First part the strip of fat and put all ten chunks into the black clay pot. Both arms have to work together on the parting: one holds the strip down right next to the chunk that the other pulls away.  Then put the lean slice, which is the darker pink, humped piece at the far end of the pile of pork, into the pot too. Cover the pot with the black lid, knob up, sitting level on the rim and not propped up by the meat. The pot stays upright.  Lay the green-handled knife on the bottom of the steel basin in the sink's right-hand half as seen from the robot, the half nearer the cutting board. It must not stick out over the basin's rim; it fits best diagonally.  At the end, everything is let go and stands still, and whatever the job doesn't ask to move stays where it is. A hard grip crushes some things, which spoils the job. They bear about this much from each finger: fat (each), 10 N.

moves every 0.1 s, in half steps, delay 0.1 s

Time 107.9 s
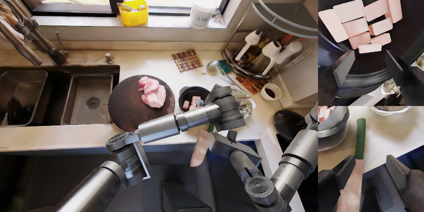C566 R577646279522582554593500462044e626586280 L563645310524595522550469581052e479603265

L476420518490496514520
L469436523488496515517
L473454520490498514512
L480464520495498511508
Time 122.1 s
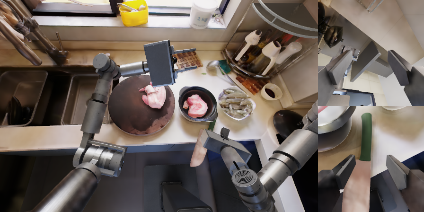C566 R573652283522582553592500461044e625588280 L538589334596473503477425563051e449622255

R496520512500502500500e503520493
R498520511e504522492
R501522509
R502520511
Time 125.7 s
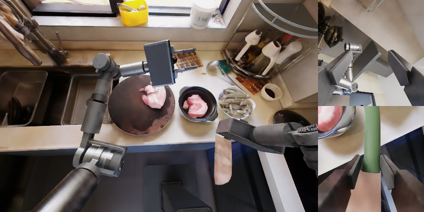C566 R574629275507598518592501461027e639582283 L538589334596473503477425562051e449622255

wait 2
R488496510502506503490e498496501
R459480539509518518490e497492502
R428456576519532536490e498488504
R408428611525544548490e498482504
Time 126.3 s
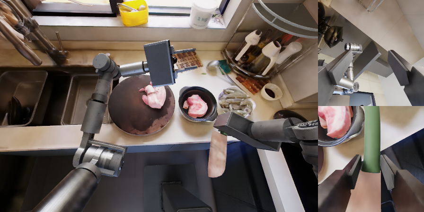C566 R568626282499597523587512453027e639581284 L538589334596473503477425562051e449622255

R403400636529550555490e496476505
R413378648531550558490e494474506
R431366642531544558490e498478504
R453368625529536551490e498480504
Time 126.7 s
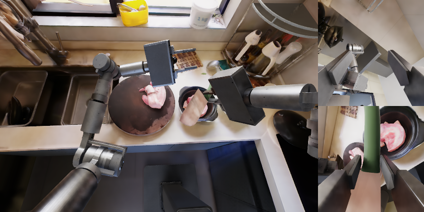C566 R548604311472583548551555434027e638577285 L538589334596473503477425562051e449622255

R473388597523526538490e498482504
R489432555513516523490e499488503
R499474520506506508490e500496500
R501496504
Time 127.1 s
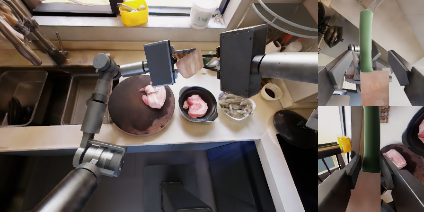C566 R543584328463567564524574437027e637574285 L538589334596473503477425562051e449622255

hold
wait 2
L528494498e516498502
L578482494e543496503
L588478488e550496503
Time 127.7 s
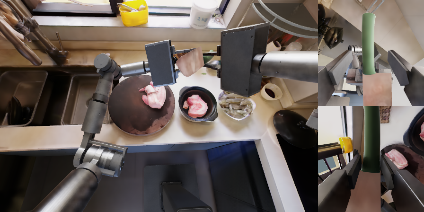C566 R543584328463567565523574437027e637574285 L541590335596474504477425562051e450622255

L547486488e527498501
L513494494
hold
hold
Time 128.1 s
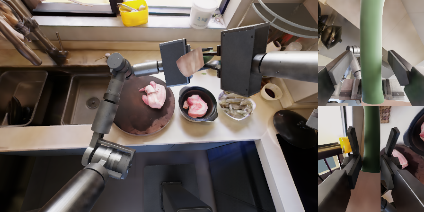C566 R543584328463567565523574437027e637574285 L551587333596473502477425562051e456621256

hold
hold
L500500500497500499491
L500500500499500498491
L500502500500500500481
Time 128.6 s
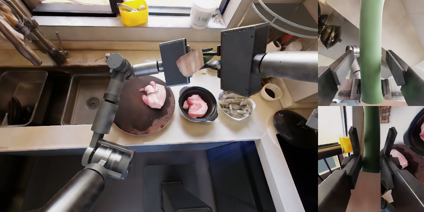C566 R543584328463567565523574437027e637574285 L551586333596473503477426563045e456622256

L500500500500500500481
L500500500500500500481
L500500500500500500482
L500500500500500500482
